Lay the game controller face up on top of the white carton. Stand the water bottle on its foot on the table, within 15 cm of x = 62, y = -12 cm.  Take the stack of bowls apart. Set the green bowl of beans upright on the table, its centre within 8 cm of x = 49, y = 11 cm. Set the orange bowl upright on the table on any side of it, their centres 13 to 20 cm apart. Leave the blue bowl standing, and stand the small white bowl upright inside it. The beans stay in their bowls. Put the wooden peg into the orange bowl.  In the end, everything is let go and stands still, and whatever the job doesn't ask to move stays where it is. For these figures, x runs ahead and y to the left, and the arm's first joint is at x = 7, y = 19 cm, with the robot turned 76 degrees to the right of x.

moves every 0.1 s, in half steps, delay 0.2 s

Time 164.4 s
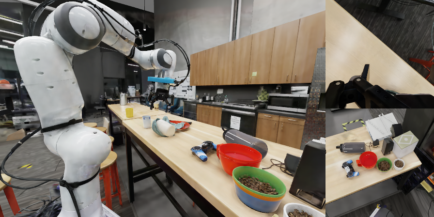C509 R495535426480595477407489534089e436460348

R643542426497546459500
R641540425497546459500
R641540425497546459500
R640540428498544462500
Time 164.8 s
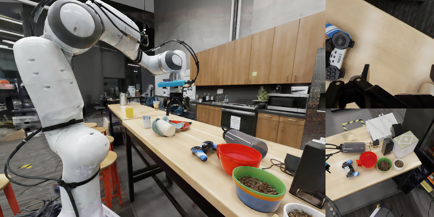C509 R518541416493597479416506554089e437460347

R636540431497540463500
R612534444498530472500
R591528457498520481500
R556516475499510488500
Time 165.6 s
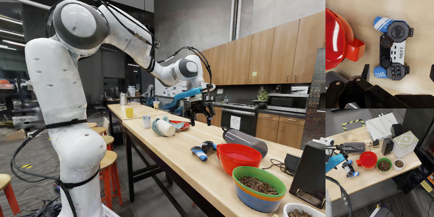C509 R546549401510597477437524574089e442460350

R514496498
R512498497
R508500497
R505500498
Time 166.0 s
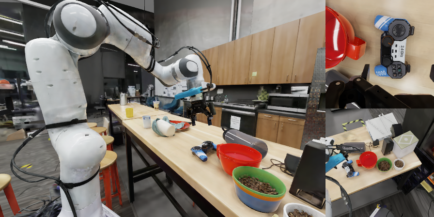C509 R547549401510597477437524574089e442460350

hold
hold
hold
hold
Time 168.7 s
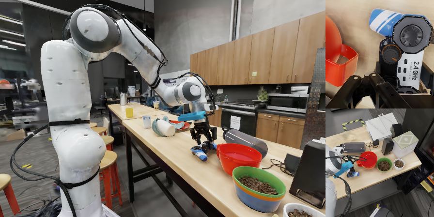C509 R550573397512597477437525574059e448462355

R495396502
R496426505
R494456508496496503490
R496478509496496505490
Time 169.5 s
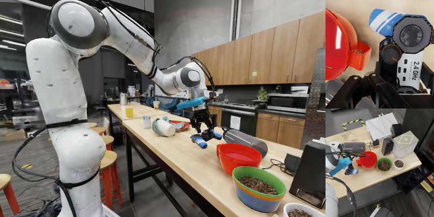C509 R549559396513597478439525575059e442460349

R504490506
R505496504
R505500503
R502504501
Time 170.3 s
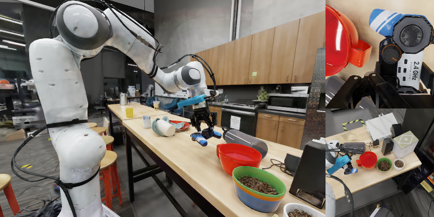C509 R550557396512596476437526573059e443461351

hold
R507488486
R516478470503498499490
R537454436503488499490
R552436403502480501490
R567418377502464501490
R572410366503452499490
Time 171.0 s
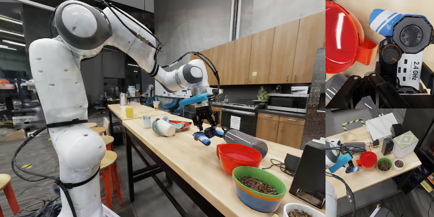C509 R553554393512596477435526571059e443461350

R573408364503442499490
R570410365501438498490
R572414370501436498490
R575418374503434499490
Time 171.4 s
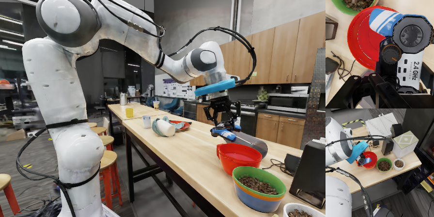C509 R564541373517597480420525554059e442460345

R579420374503434499490
R584422372501434498490
R590426370498434499490
R594430370496434498490
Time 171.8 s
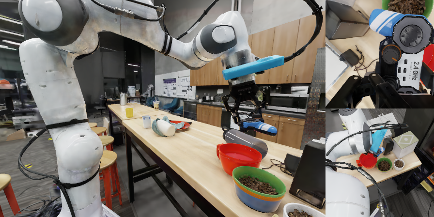C509 R574528352523597489406525525059e442461341

R600436366494436499490
R607440362494436499490
R611450358492436498490
R616458351489436499490
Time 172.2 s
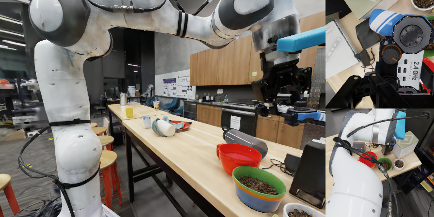C509 R584517333526597500404526492059e450462343

R617492349487436499490
R618522348487436500490
R604578372488446501490
R587622395490454502490
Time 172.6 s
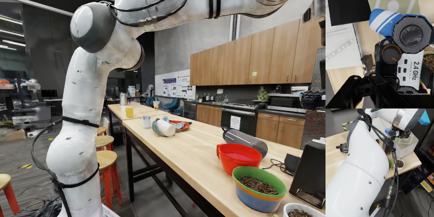C509 R597510312526596509412528461059e470470347

R560632433493470501490
R539618463496482500490
R526578481497492496490
R516550490499498493490e490492493
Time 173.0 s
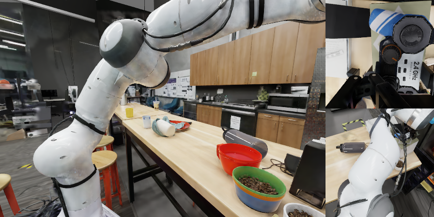C509 R607527298521597512423524441059e487482342

R507524490502502492490e482484492
R498512486501504494490
R492502485500504496490
R492502485
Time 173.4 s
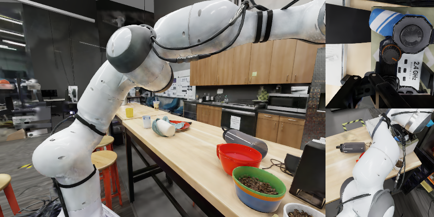C509 R611536298521597512425524438059e490485341

R492502485
R492504485
R491504487
R491504491
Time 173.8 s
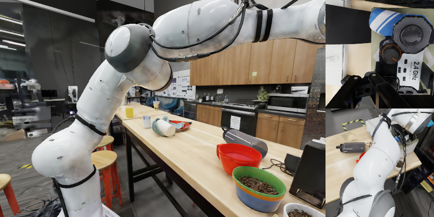C509 R611536298522597511426524438059e489484341

R493504497
R496504498
hold
hold
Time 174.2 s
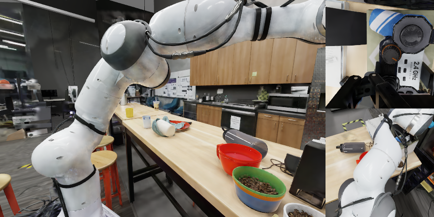C509 R609536296523597511425525438059e487482341

hold
hold
R503500499500502500526
R503500499500500500526
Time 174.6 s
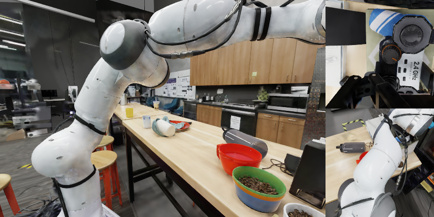C509 R609536297523597511425525439059e487482341

R503482499500500500526
R503464499500500500517
R500420500499502502508
R495384502
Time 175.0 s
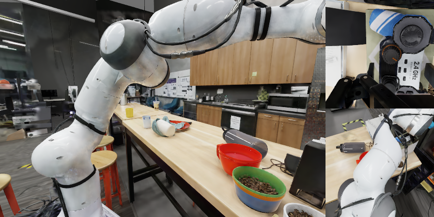C509 R609535297524596511425526439081e487482340

R472380518499514506460e491494481
R452396531499524511460e470474497
R418450561499540515460
R391494586502550519460
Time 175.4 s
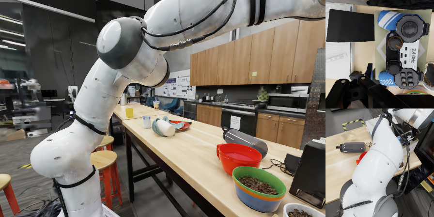C509 R608520298524596510422526442076e485481339

R369542604504558520467
R357572612506562520478
R351596607507564519488
R348606599509566518500
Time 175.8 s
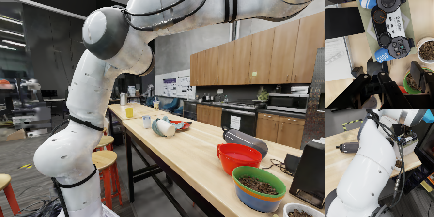C509 R596516308518598502408517464035e474472344

R351612591508568515500
R355612589507568514500
R363608584506562511500
R372602579506558511500
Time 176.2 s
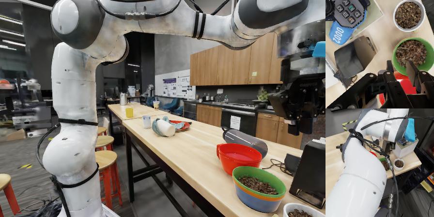C509 R577530323508600498400508498028e455464345

R396584562504542506500
R418566543503528504500
R449540520503516499500
R471518504503510499500
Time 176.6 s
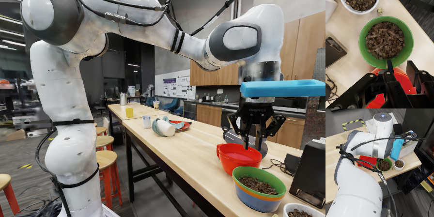C509 R561545336500600498403501524028e443461342

R487504494502506496500
R496498489
R501498489
R501500489
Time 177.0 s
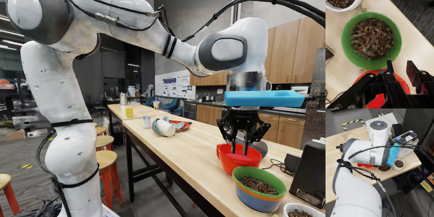C509 R556548339500600499404500528028e438460340

R501500489
R502502492
R502502492
R500500496
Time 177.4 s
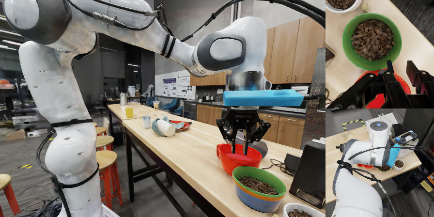C509 R555548338501600499404501529028e437460340

hold
hold
hold
hold
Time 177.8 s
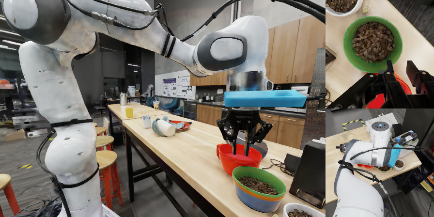C509 R555548337501600499404502529028e437460340

hold
hold
hold
R487520494
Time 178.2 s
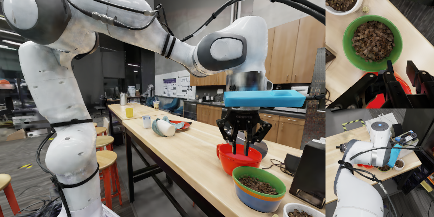C509 R556548338501600499404502529028e437460340

R476540491
R470570488
R468592487
R476584491
R484570492
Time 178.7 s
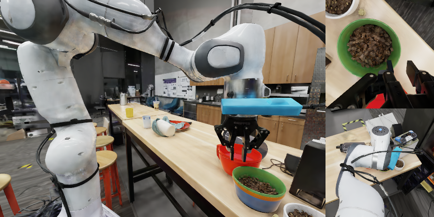C509 R553554337501600499404501529028e437460339

R494540493
R500520491
R505508489
R505504489
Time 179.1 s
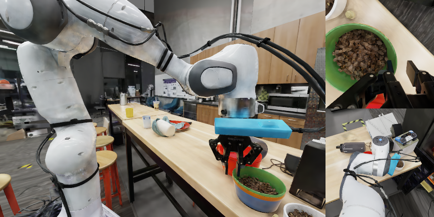C509 R550564337501600499404501529028e437460339

R505504489
R505504489
R504504491499500502473
R505504494499500502473
R505502498499500502477
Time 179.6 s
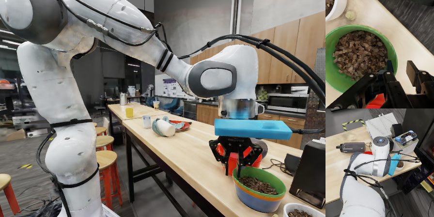C509 R550564336501600499404502530026e437460339

R505500503500498500487
R504478500
R502460496
R503418495
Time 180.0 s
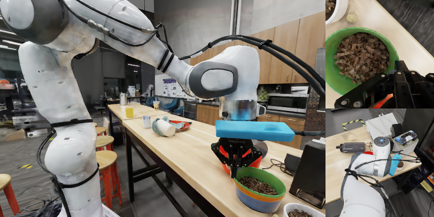C509 R550565335501600499404502529003e437460339

R495382496
R492372498
R489378499
R485416499
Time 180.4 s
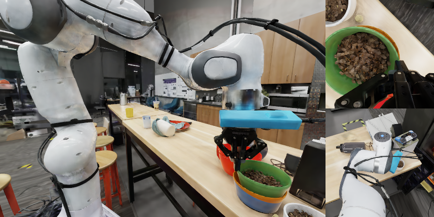C509 R552556334502600499404502529003e436460339

R485452499
R485478499
R485490499
R485492499
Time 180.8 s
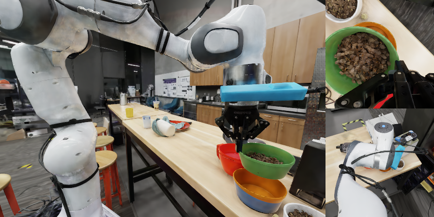C509 R552545334503600500404503529003e433460338

R487492500
R489490499
R494490499
R496492500
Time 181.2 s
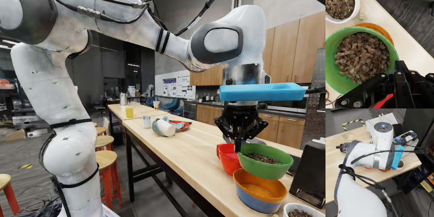C509 R551545334502600499404502528003e432460338

R496494500
hold
hold
hold
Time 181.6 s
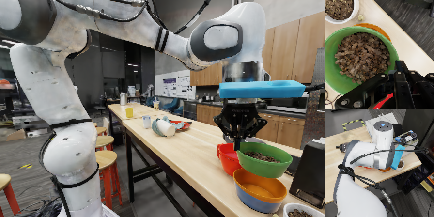C509 R551543334501600499404501528003e432460338

hold
R500504500
R500504500
R500504500
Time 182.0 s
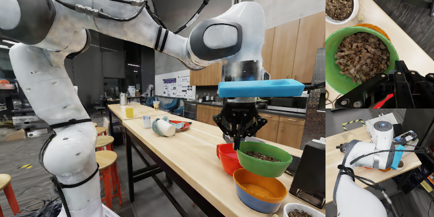C509 R550543334501600499404501529003e431460338

R500504500
R500504500
R500504500
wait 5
R492496518
R480490537
R455480576
R434470608
R412464631
R400464643
